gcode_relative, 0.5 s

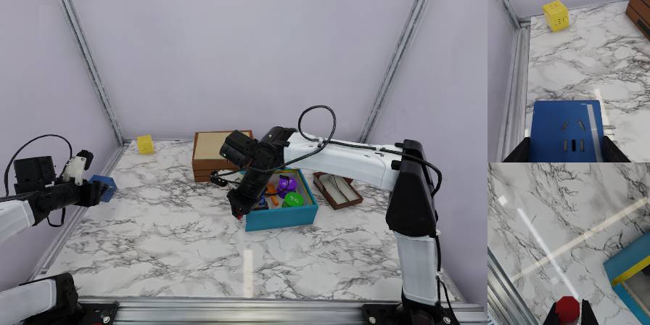R 217 10 150, 3 32 -95, 83 -54 -16, 15. L 310 439 146, 82 -5 -57, -13 -99 -9, 58. Camera -180 1 658, 76 -1 -64, 0 -100 1

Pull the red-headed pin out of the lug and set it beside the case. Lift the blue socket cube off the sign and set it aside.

T1 G91 G1 X-18.0 Y4.1 Z-39.0 A-10.5 B4.0 C-7.2 S0.0
T2 G91 G1 X-15.5 Y21.3 Z-41.8 A-0.7 B0.9 C1.0 S47.6
